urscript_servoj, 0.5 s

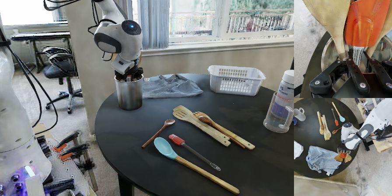R joints -15 7 27 -139 72 154 67, 525 154 138, 28 52 -81, 87 -49 -1, 26. Camera 10 -572 495, 59 67 -46, 74 -67 -2
servoj([-0.2596, 0.1271, 0.4685, -2.4336, 1.2544, 2.6897, 1.1778])
rq_move(179)

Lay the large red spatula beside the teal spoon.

servoj([-0.2596, 0.1260, 0.4685, -2.4338, 1.2544, 2.6895, 1.1778])
rq_move(255)
